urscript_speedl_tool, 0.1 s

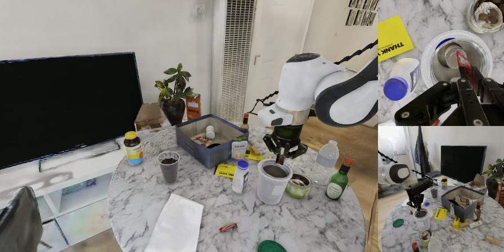R 308 400 508, 8 99 11, 77 0 -64, 12. Camera 583, -1 46 89, 100 2 0

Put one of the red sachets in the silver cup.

speedl(in_tool([-0.009, 0.002, 0.055, 0.00, 0.00, 0.00]), a=5)
rq_move(255)
